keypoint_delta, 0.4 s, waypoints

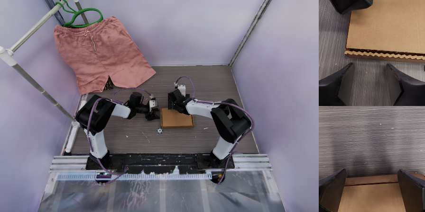R 112 816 472, 5 73 68, 100 -3 -3, 77. L -19 831 416, 91 41 9, 10 -1 -99, 50. Camera 855, -1 87 49, 100 1 0

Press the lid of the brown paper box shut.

R499497501497498503506498501 L500500500500500504501500495
